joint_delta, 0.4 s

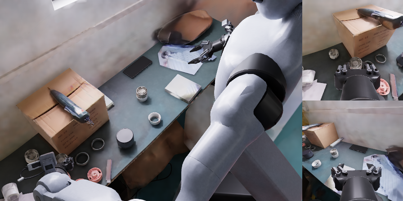R joints -117 73 71 135 24 -32 -37, 297 -334 189, 79 20 -58, 24 -97 -1, 90. L joints 21 -25 33 -71 -53 8 36, 575 334 86, 51 -56 -65, -71 -70 4, 52. Camera 36 691 1018, 28 -62 -74, -91 -41 0

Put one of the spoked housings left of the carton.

L470415485630533501534489
